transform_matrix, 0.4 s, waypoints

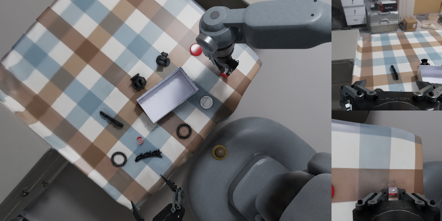R 338 -215 18, -34 -2 -94, -94 -5 34, 18. L 311 214 221, 83 -10 -55, -14 -99 -2, 101. Camera 373 57 952, 4 -4 -100, -76 -65 0
right matrix: 0.048 -0.939 -0.340 0.338 -0.999 -0.045 -0.017 -0.215 0.001 0.341 -0.940 0.018; gripper: 0.018
left matrix: 0.541 -0.135 0.830 0.311 -0.094 -0.991 -0.100 0.214 0.836 -0.024 -0.549 0.221; gripper: 0.101

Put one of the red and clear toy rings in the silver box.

right matrix: 0.052 -0.939 -0.340 0.337 -0.999 -0.050 -0.017 -0.215 -0.001 0.341 -0.940 0.023; gripper: 0.000
